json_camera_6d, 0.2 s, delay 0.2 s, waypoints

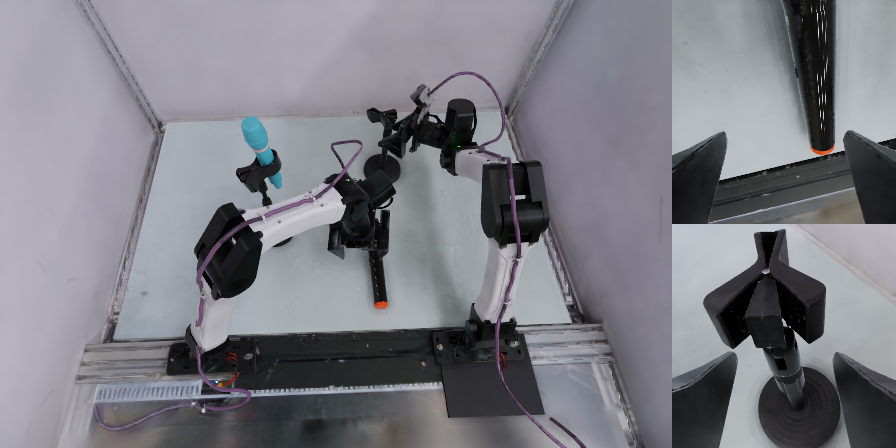R 141 -239 1022, -85 -36 39, 52 -68 52, 73. L 62 71 932, 18 38 91, 98 1 -20, 85. Camera 937, -1 -49 -87
{"right": {"position": [0.141, -0.239, 1.022], "rotation": [-0.078, -0.643, -0.762, 0.522, -0.677, 0.518], "gripper": 0.073}, "left": {"position": [0.062, 0.071, 0.932], "rotation": [0.088, -0.925, 0.369, 0.979, 0.012, -0.203], "gripper": 0.085}}

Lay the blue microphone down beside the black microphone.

{"right": {"position": [0.137, -0.251, 0.997], "rotation": [-0.071, -0.571, -0.818, 0.509, -0.726, 0.463], "gripper": 0.086}, "left": {"position": [-0.023, 0.071, 0.824], "rotation": [0.338, -0.935, -0.110, 0.794, 0.346, -0.500], "gripper": 0.085}}
